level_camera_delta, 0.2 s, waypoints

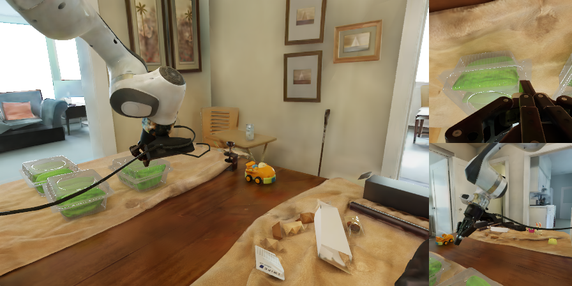R -226 290 827, -36 81 46, -80 -2 -60, 0. Camera 435, 0 27 96, 100 2 0

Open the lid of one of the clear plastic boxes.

R498495510504496501500
